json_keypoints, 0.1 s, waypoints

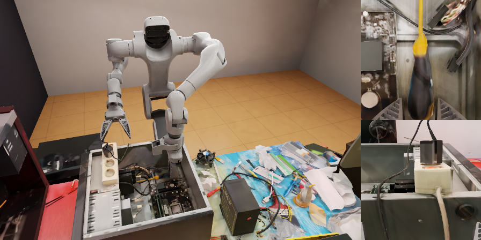R 216 -263 184, 94 -1 -35, -1 -100 0, 119. L 351 -24 36, -5 -7 -100, -100 -2 5, 36. Base. Camera 1148 -144 896, -81 17 -56, 20 98 0
{"right": {"points": [103.4, -262.3, 225.5, 216.3, -193.9, 183.5, 215.4, -332.5, 183.9]}, "left": {"points": [356.7, -15.5, 155.7, 323.0, -24.4, 37.5, 379.1, -23.3, 34.8]}, "base": [0.0, 0.0, 0.000]}

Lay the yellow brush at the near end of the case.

{"right": {"points": [103.5, -262.3, 225.4, 216.4, -193.9, 183.3, 215.5, -332.6, 183.7]}, "left": {"points": [357.4, -15.3, 155.5, 322.6, -24.2, 37.3, 380.8, -23.4, 34.5]}, "base": [0.0, 0.1, 0.000]}
